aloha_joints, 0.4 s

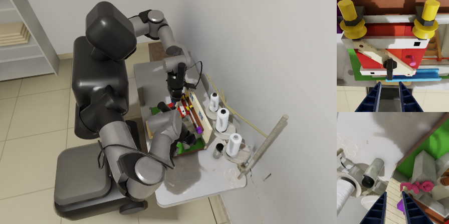R joints -36 -89 48 -145 -43 68 126, 335 -241 205, 47 4 -88, -59 76 -28, 22. L joints -94 39 -80 -103 92 78 2, 304 16 201, -3 -1 -100, 6 -100 1, 25. Camera 115 -677 1085, 14 58 -80, 97 -23 0
[-1.633, 0.684, -1.399, -1.803, 1.605, 1.362, 0.036, 0.25, -0.636, -1.553, 0.842, -2.523, -0.758, 1.182, 2.207, 0.22]

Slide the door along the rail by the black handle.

[-1.588, 0.643, -1.448, -1.774, 1.541, 1.322, 0.025, 0.14, -0.634, -1.553, 0.840, -2.523, -0.756, 1.181, 2.207, 0.22]
